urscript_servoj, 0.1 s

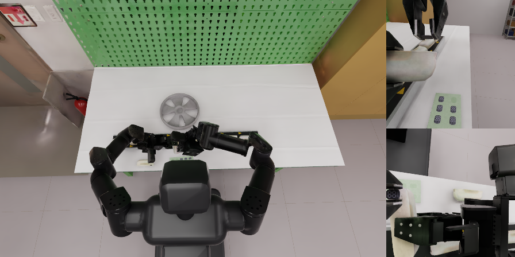R joints -61 -28 86 -99 -35 48 38, 384 50 194, -11 49 -86, 99 10 -7, 11. L joints -51 37 -78 -57 -61 -57 18, 428 83 148, 3 -88 -48, -9 48 -87, 39. Camera -23 -20 1427, 40 -1 -92, 0 -100 1
servoj([-1.0629, -0.4819, 1.4964, -1.7335, -0.6046, 0.8351, 0.6615]) # right
rq_move(227) # right
servoj([-0.8817, 0.6535, -1.3604, -0.9925, -1.0605, -0.9935, 0.3089]) # left
rq_move(160) # left

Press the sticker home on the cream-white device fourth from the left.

servoj([-1.0969, -0.5135, 1.5307, -1.7486, -0.5472, 0.7546, 0.7048]) # right
rq_move(255) # right
servoj([-0.8795, 0.6563, -1.3629, -0.9877, -1.0671, -0.9927, 0.3067]) # left
rq_move(255) # left
